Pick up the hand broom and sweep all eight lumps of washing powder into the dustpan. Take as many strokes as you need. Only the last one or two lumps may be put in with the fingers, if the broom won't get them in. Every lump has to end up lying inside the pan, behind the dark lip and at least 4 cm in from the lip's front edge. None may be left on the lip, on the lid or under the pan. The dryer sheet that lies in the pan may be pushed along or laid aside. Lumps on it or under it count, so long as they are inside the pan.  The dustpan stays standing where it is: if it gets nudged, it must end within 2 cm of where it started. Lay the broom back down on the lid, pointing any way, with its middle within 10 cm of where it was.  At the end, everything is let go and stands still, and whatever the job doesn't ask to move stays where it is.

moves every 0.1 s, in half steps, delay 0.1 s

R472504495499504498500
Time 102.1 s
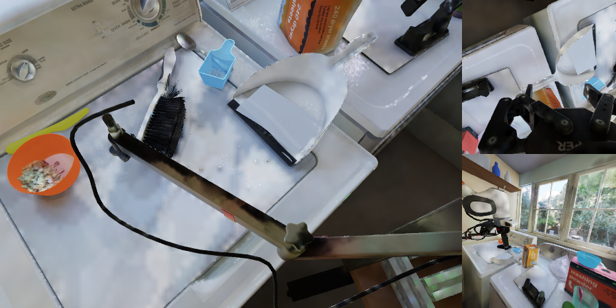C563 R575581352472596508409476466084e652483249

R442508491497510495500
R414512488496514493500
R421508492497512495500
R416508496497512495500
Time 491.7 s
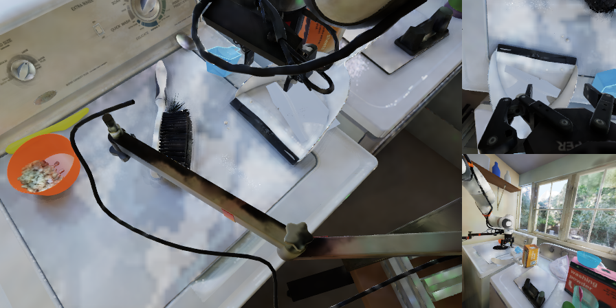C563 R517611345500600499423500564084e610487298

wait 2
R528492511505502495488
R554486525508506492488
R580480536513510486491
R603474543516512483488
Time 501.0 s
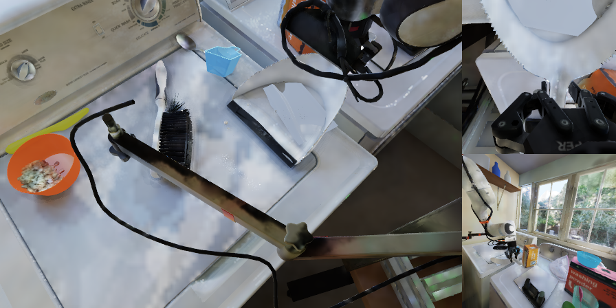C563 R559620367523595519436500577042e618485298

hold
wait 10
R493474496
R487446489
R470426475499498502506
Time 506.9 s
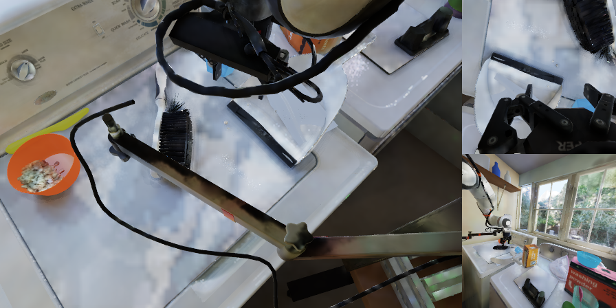C563 R502610337497600498411498545084e605491302

R424506471504464493500
R422510471504462493500
R434512476504468493500
R437520475504468493500
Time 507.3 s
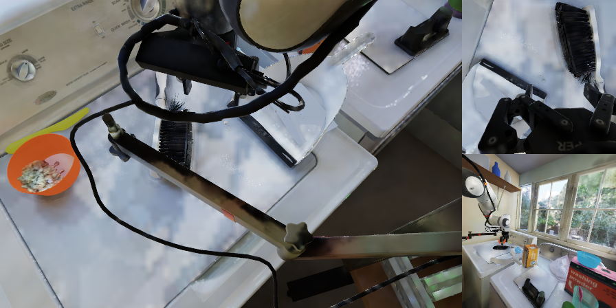C563 R490610331497600497404498528084e598496304

R444524478504470493500
R449526481504472493500
R466520488504480493500
R471518493504484493500
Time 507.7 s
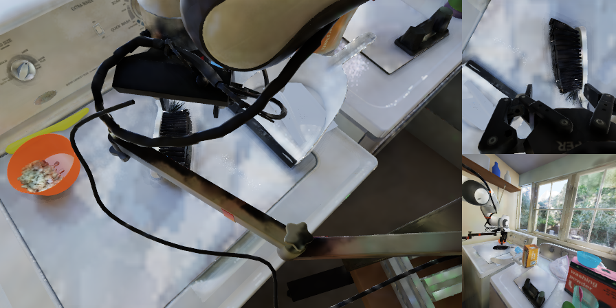C563 R481613326497600496401498514084e592501306

R476514496506486492500
R478512496506486492500
R480512493506486492500
R484510494507488494500
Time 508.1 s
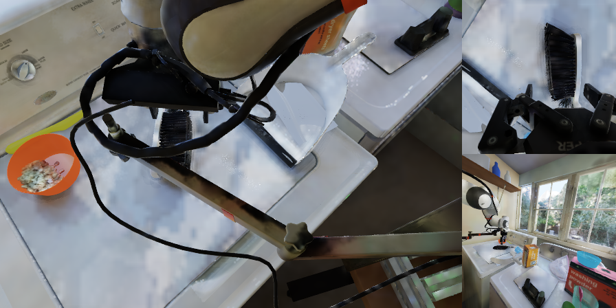C563 R477615324497600495400498508084e589505308

R486510495507488494500
R489510497507490494500
R489510497506490492500
R491508498508490492500
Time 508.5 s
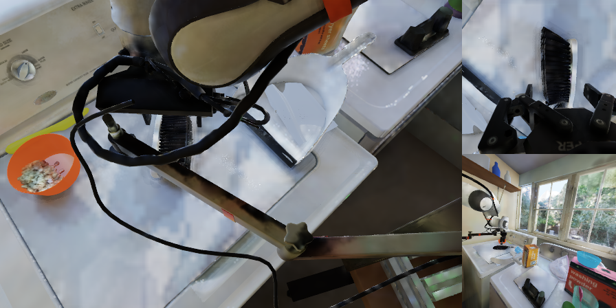C563 R474616322497600495400497503084e587507308

R496506501508492492500
R499504504509494494500
R503502505509496494500
R506502507509498494500
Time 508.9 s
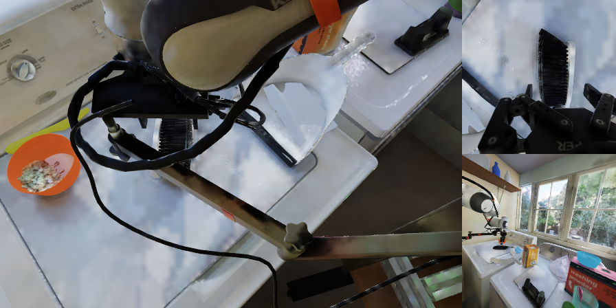C563 R473617322497600494400497501084e586509308

R506502507509498494500
R505502505507498494500
R503502503505500495500
R501502504
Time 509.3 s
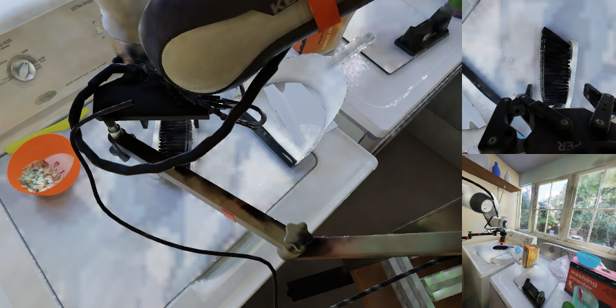C563 R473617322500600497400500498084e585509308

R501502504
hold
hold
hold
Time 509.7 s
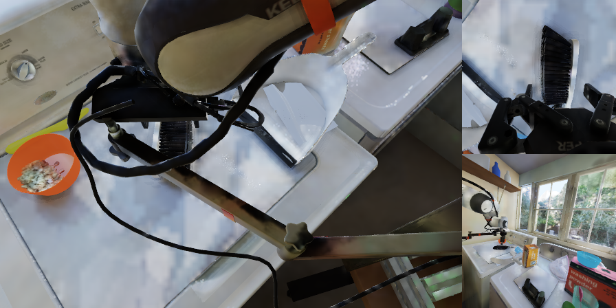C563 R473617322501600498400501499084e584509307

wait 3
R496504499490502501500
R492508500484504500500
R490510501480504501500
R489512499478504502500
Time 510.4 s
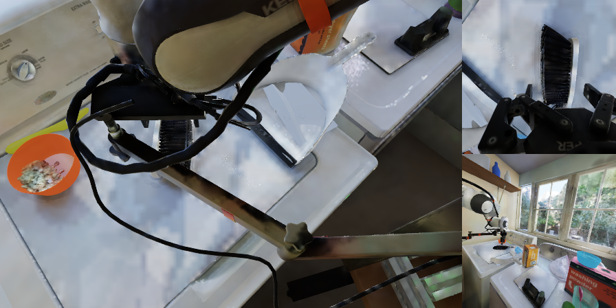C563 R473617323501600497400501501084e584510308

R488512495478500504500
R491510490482498503500
R493508488485498504500
R496506485488496503500
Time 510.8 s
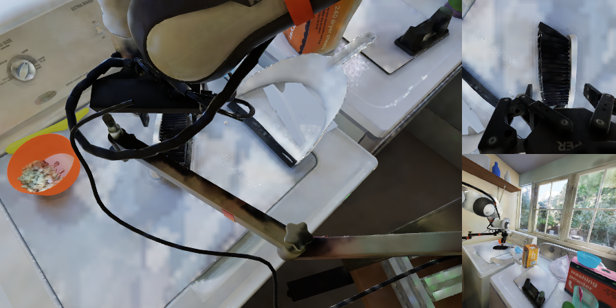C563 R472620324501600492400502503084e583513310

R495504483488496503500
R496502485488496503500
R494498487490496503500
R495498489491496505500
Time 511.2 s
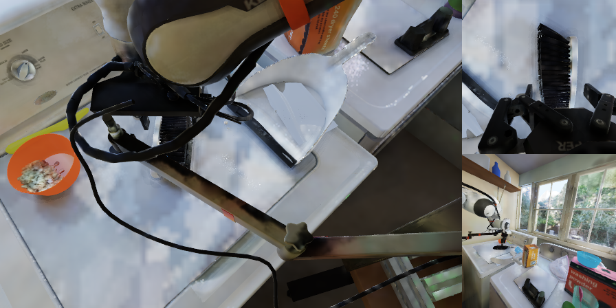C563 R472621324502600491400502503084e582514310

R495496489491496505500
R497496488491496505500
R497496490491496505500
R498496492491498505500
R499498496494498502500
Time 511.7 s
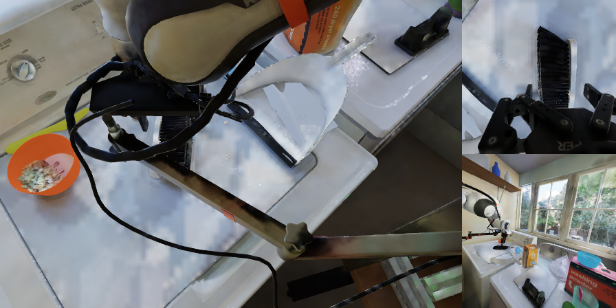C563 R472621322501599488400501502084e582514310

hold
hold
hold
hold
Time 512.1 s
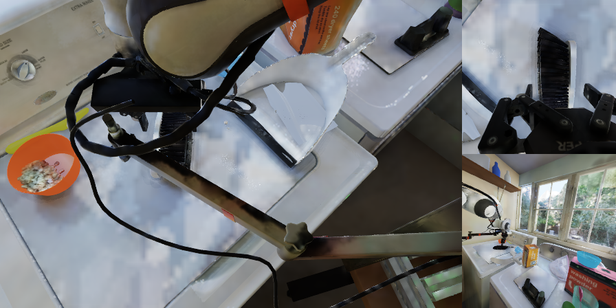C563 R472621322501599486400501501084e583514311

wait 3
R499506502
R499512502
R499514502
R499516502
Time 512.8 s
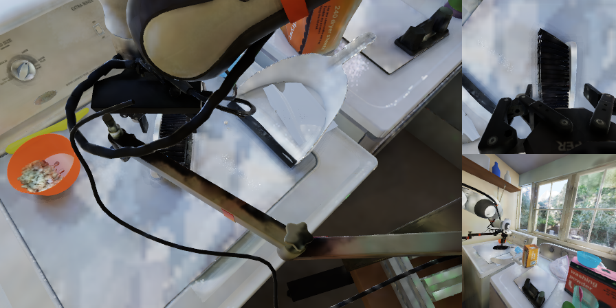C563 R472621322501599486400501501084e583514311

R497518503
R495516505
R493518506
R493520506
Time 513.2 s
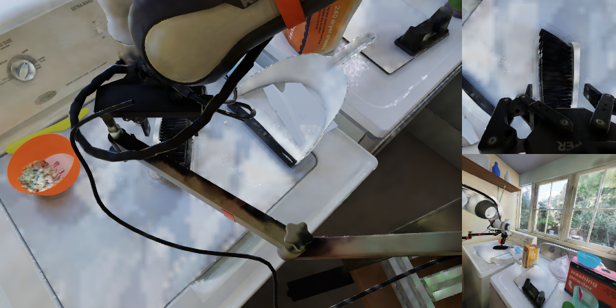C563 R472623321502599485400502501084e582515312

R494518508
R494520508
R494522510
R494518510
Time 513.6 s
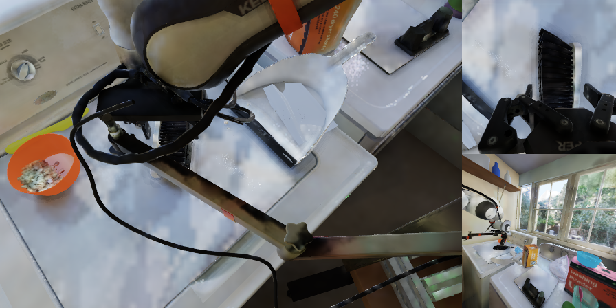C563 R472626321502599484400502501084e582516312

R494520510
R494522510505500503500
R494520510505500503500
R494520510505500503500
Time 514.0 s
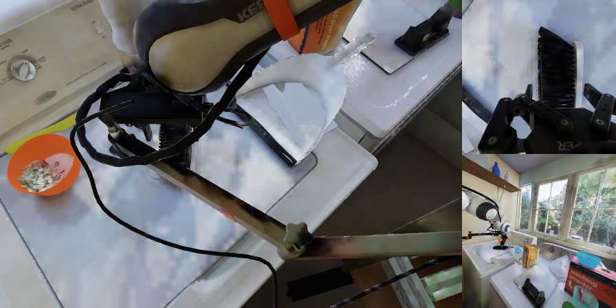C563 R472628321501599484400502502084e581517313

R496522509507500502500
R496520509507500502500
R496514509507498502500
R498510509507498502500
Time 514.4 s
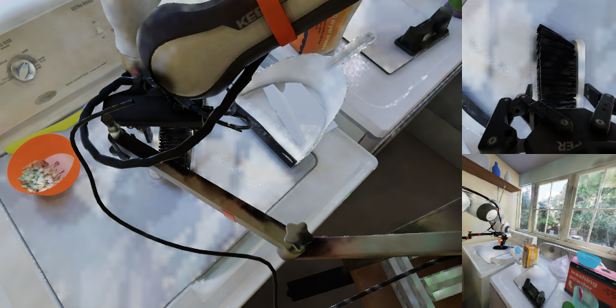C563 R472630321501599483400501502084e581518313

R498508509507498502500
R498506509506498500500
R498506509506498500500
R500506506506498500500
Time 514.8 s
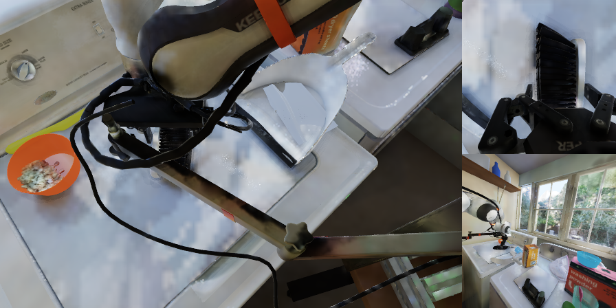C563 R472631321500599484400501502084e581519313

R499504504506498500500
hold
hold
R502498501
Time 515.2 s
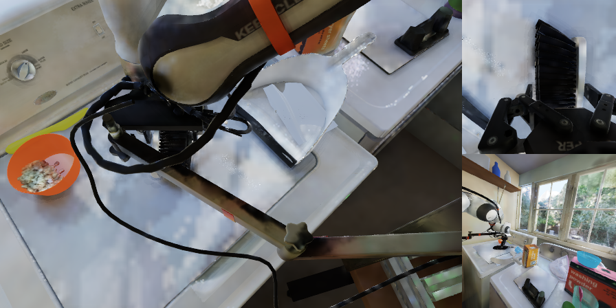C563 R471631322500599486400500501084e580519312

R502498501
R502498501
hold
hold
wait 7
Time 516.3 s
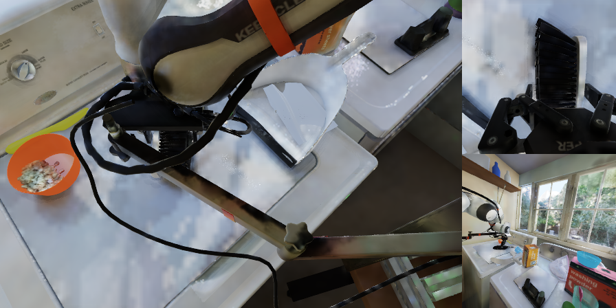C563 R471631322500599487400500501084e580519312

hold
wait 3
R502500499500500500460
R502500499500500500460
R502500499500500500460
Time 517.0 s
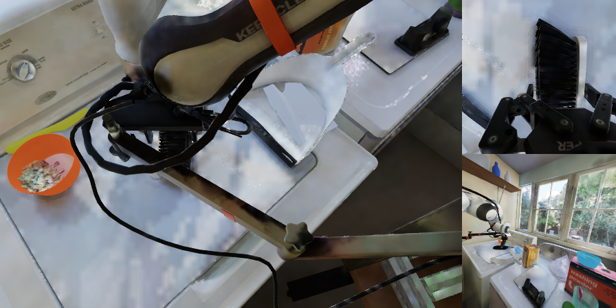C563 R471631322500599487400500501077e580518312

R500500500500500500460
R500500500500500500460
R501500502500500500460
hold
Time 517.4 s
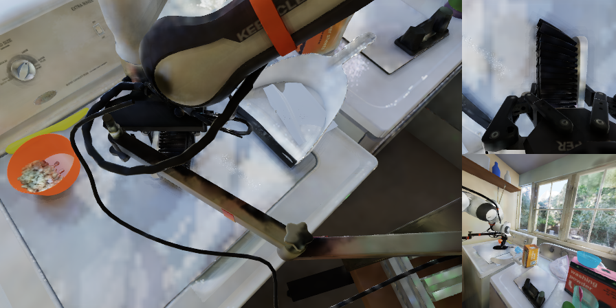C563 R472631322500599487400501501072e580518312

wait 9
R505478503498498501490
R512458505499494502490
R515456502497478505490
R517460493496462507490
R518474483494450508490
R518484474494446508490
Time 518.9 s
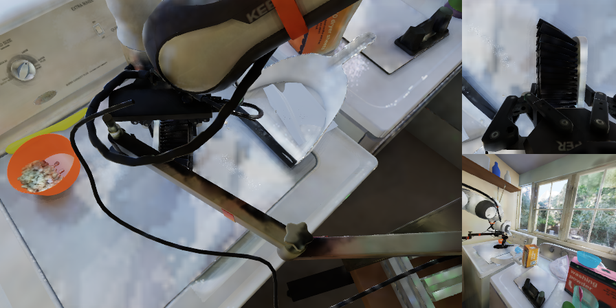C563 R473626324499599487400498492072e583515312

R516490473494444508490
R512492476494442510490
R509492479495442512490
R508492483495442512490
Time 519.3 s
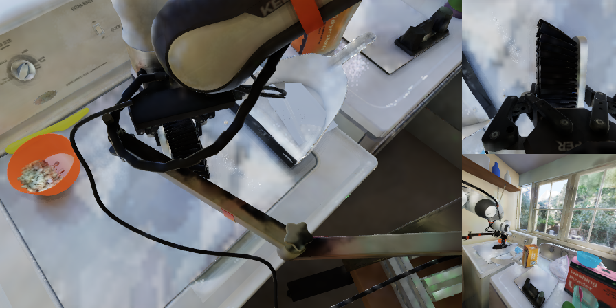C563 R475626321500599485406494466072e585514314

R505500486496458509490
R502504491496472507490
R500510492498482507490
R496512493497486505490
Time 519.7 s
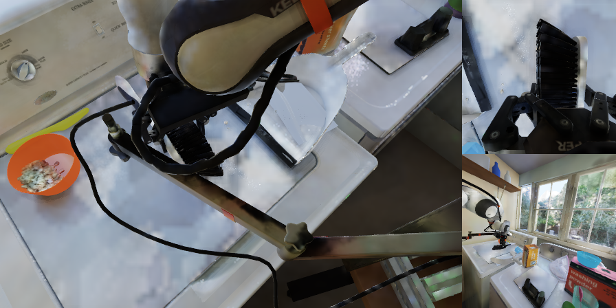C563 R477626319500599483414491449072e586513315

R495514491497490505490
R492510492497492505490
R490508494497492505490
R489504497497494505490
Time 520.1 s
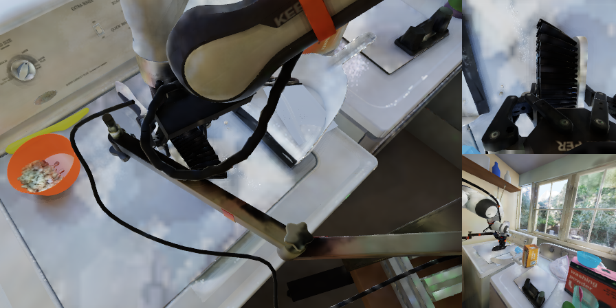C563 R478628318500599484416491447072e586513315

R487502499497494505490
R487500499497496505490
R487500499497496503490
R489500499
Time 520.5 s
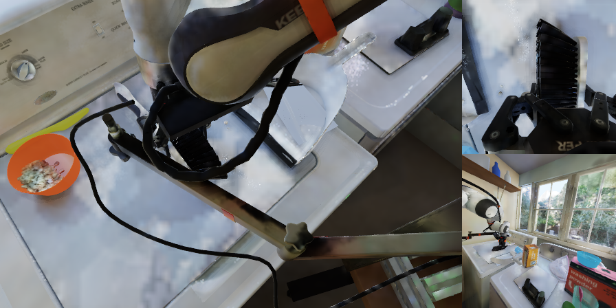C563 R478629318499599484417490446072e586513315

R491500496
R491500496
R491500498
R492500500
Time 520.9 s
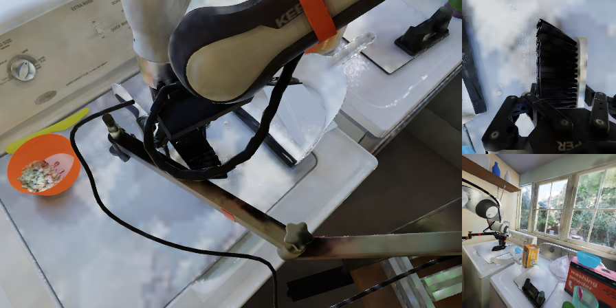C563 R477629318499599483418489444072e586514316

R494500502
hold
hold
hold
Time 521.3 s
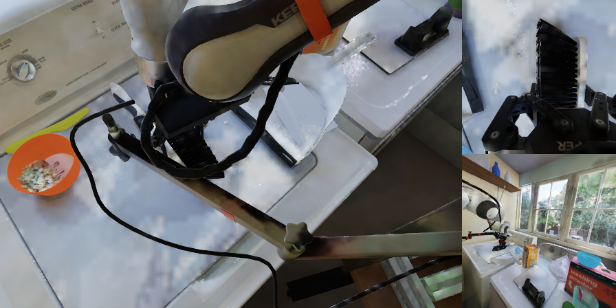C563 R476629318498598482417488445072e586514316

R503498497
R503498497
R503498497
R504500499
R506500498
R504500499
hold
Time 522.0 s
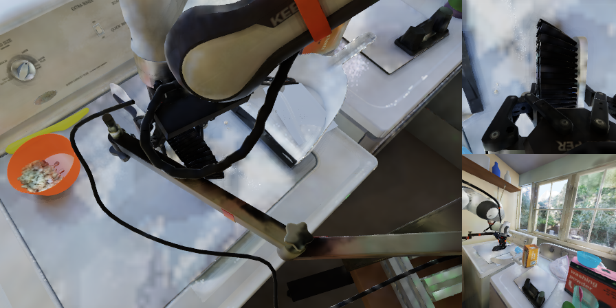C563 R476629318498598482417488445072e586515316

R502502499
R502506499
R500508500
R500512500
R500514500
R500516500
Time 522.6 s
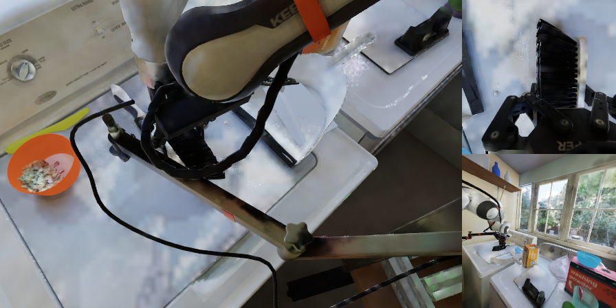C563 R477629318499598482417489445072e586515316

R499518502
R499518502
R497516503
R497516503
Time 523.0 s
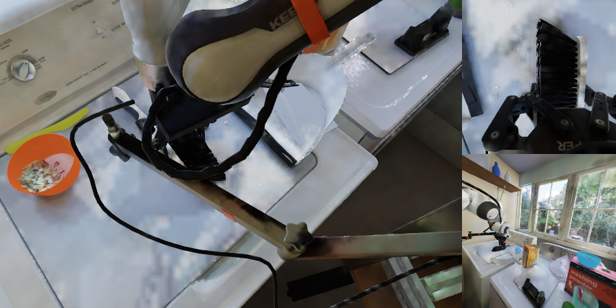C563 R477630318499598482417489445072e586515317

R497516503
R497516503
R497516503
R500500500500500500490
hold
hold
hold
R501500502
R501502504502500501490
R501502504
R501502504
R501502504
R501502504
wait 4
R614506600
R729512695
R696372659
R623230579
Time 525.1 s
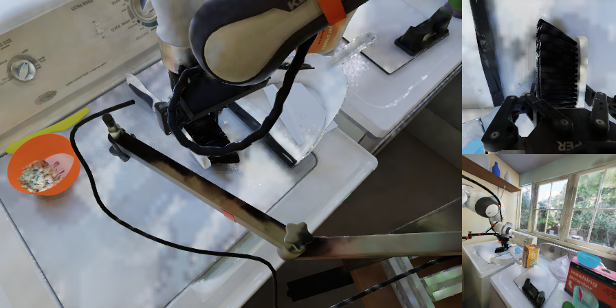C563 R488630332498598482418488444072e592510317

R523270471
R458360397505494497490
R461458394503494495490
R484518432498500494490
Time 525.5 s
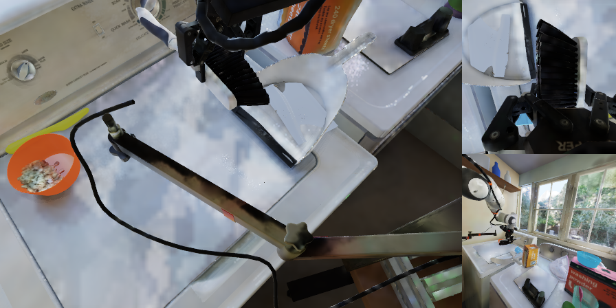C563 R494601337496599484418487444072e604497312

R505528480497502495490
R508516508
R503504512
R497496505
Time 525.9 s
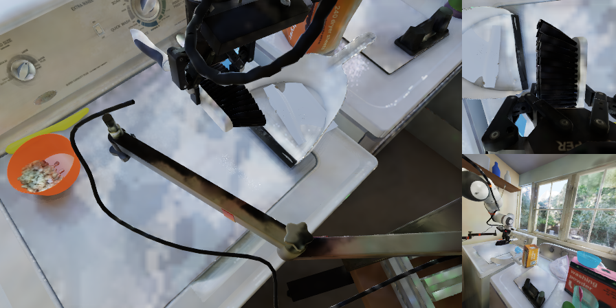C563 R493605331498598482418488444072e602497311

R496494501
R495494497
R496494499
hold
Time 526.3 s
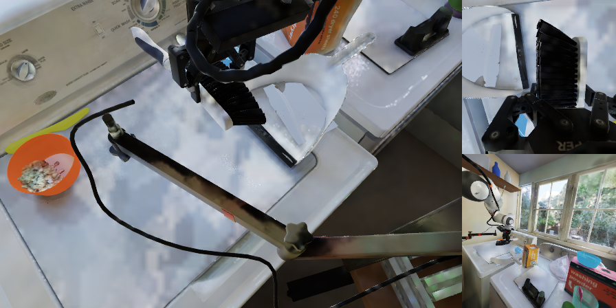C563 R493605332498598482418488444072e602497311

hold
hold
hold
hold
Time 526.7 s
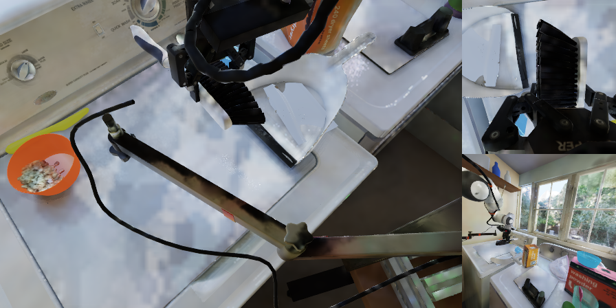C563 R493604332498599483418488444072e603497311

hold
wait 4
R481512497501516496490
R458526497500532494490
R439538496502542491490
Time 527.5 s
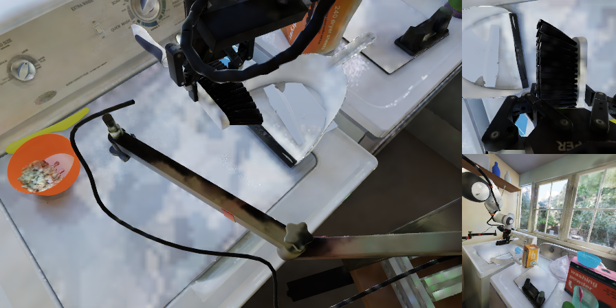C563 R492605332497599483415489448072e601498312

R426546495502546491490
R423550498503548489490
R421548500503550489490
R422548502503552489490
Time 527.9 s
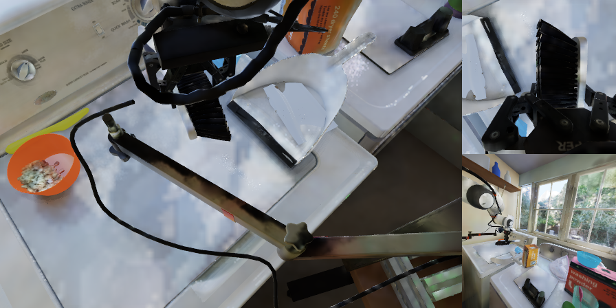C563 R482610331497599484405493469072e594505313

R424546502503552489490
R433550504503546489490
R441552503501538489490
R459540503502526491490
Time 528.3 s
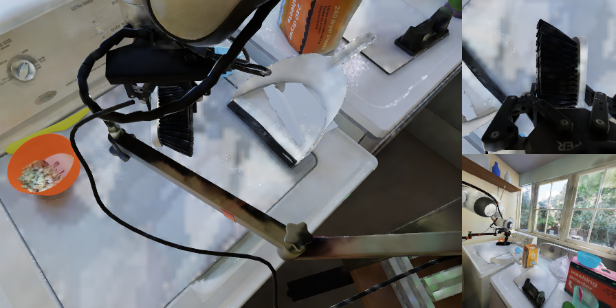C563 R472617330498599486400497495072e585513313

R474540505502514493490
R487538506503506495490
R493536504
R495532503
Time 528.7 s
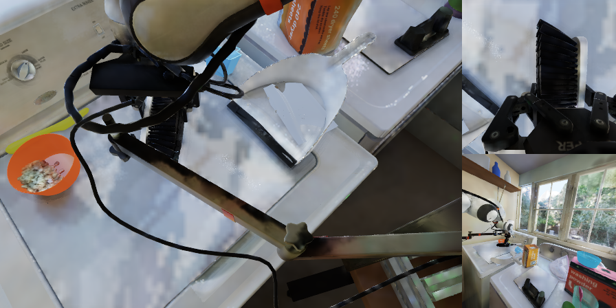C563 R468624331499599486400499503072e580520313

R494526502
R494522502
R494520502
R492520502
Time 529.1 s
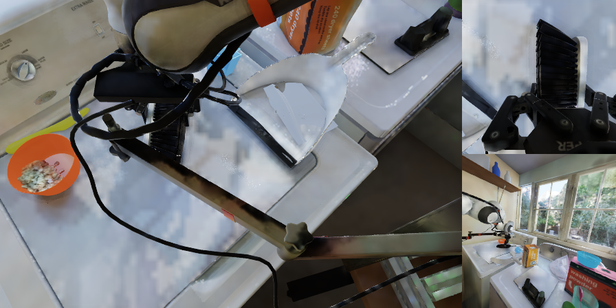C563 R468628331500599485400501504072e579522314

R492522500
R492520500
R492514500
R492508502
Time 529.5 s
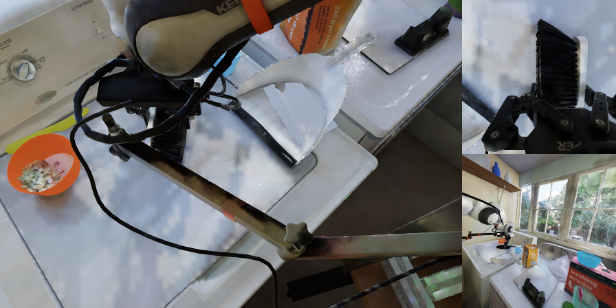C563 R469630331501599485400501504072e578523314

R490504503
R490502503
R492502500
R496502499
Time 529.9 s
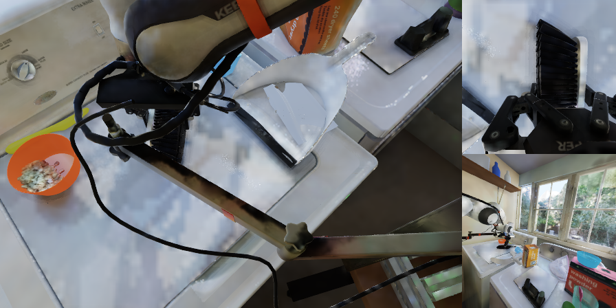C563 R468631331500599487400501503072e578524314

hold
hold
hold
hold
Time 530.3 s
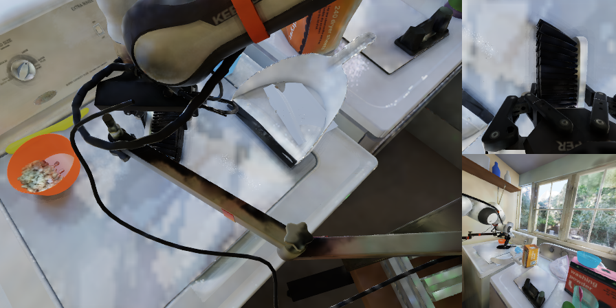C563 R467631331500599488400500503072e577524313

hold
hold
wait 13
R501502498498500501514
R501502498498500501513
